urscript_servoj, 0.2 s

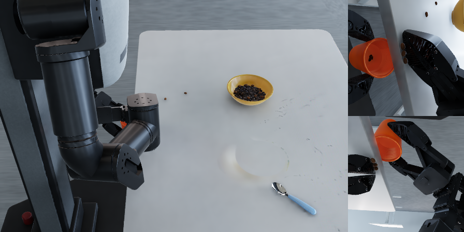R joints -11 -24 72 -96 84 -27 17, 95 192 10, -10 83 -54, -7 54 84, 0. L joints 29 38 -62 -70 17 -45 38, 71 164 -78, 79 -28 -54, -33 -95 1, 61. Camera 198 -942 943, 1 76 -66, 100 -1 0
servoj([-0.1958, -0.4170, 1.2560, -1.6745, 1.4704, -0.4722, 0.2948]) # right
rq_move(255) # right
servoj([0.5108, 0.6632, -1.0850, -1.2236, 0.2893, -0.7880, 0.6675]) # left
rq_move(87) # left

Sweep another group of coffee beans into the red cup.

servoj([-0.1669, -0.4267, 1.2690, -1.6994, 1.4903, -0.4515, 0.3010]) # right
rq_move(197) # left
